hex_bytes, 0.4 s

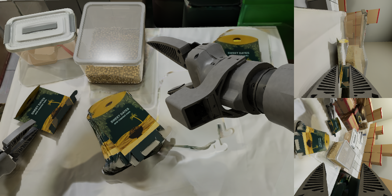R 9 455 290, -51 64 57, -34 -76 55, 108. L -425 790 286, 50 20 84, 11 -98 17, 31. Camera 826, -5 90 44, 100 6 0

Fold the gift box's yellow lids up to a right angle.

8008008008008008001548069545B180E8047FB7FE
